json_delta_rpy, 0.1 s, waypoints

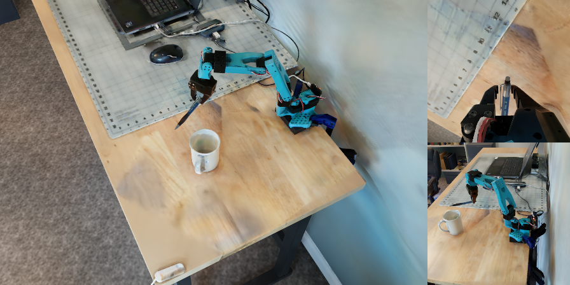R 234 -143 87, 14 -10 -99, -52 84 -16, 14. Camera 585 578 1024, -28 -50 -82, -87 49 0

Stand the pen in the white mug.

{"arm": {"position": {"x": 16.1, "y": 29.8, "z": 52.1}, "rotation": {"roll": -6.9, "pitch": -5.9, "yaw": 15.3}, "grip": 0.00}}
